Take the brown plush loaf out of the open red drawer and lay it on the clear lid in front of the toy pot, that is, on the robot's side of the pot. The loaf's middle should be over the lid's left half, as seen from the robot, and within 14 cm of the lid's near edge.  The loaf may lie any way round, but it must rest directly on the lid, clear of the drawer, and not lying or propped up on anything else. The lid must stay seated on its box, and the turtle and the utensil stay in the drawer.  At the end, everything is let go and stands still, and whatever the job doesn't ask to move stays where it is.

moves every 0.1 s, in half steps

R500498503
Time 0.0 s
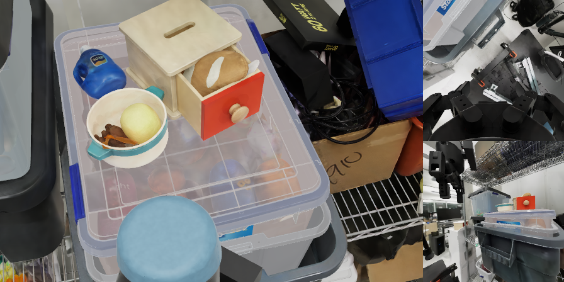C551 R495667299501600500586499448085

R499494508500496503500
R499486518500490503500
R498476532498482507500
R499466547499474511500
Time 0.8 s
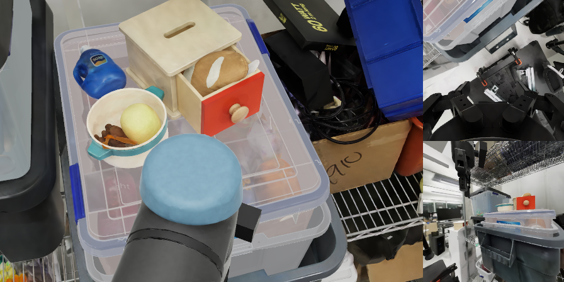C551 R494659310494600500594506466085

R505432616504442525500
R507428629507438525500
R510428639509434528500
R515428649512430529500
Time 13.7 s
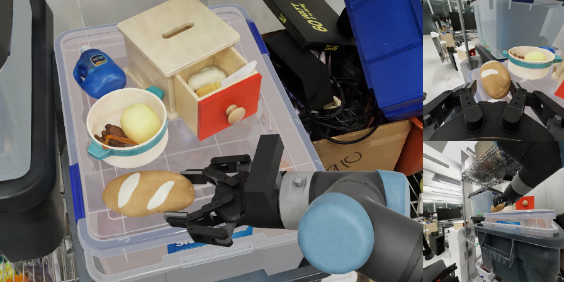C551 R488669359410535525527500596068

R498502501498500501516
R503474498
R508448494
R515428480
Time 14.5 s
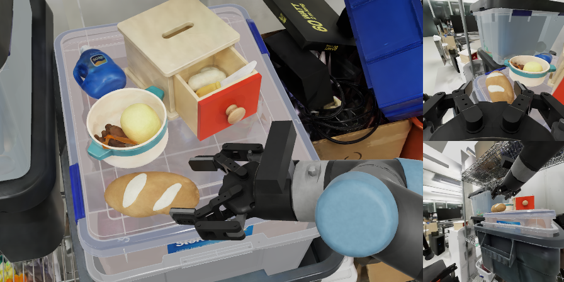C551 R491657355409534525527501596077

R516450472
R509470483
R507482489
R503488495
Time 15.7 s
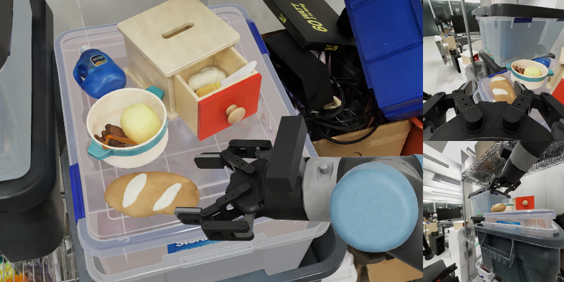C551 R493652352409534525527500596077

hold
hold
hold
hold
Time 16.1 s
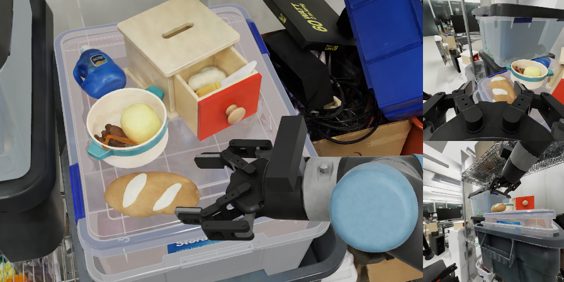C551 R493652352410534525527500596077

hold
hold
hold
hold
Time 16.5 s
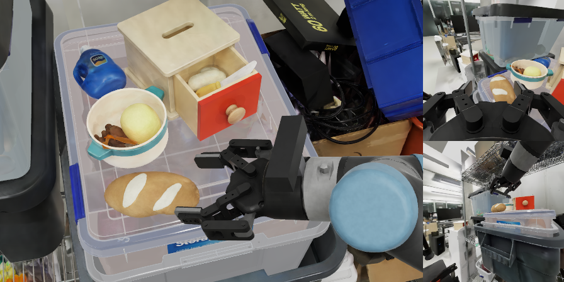C551 R493652352410534525527500596077

done
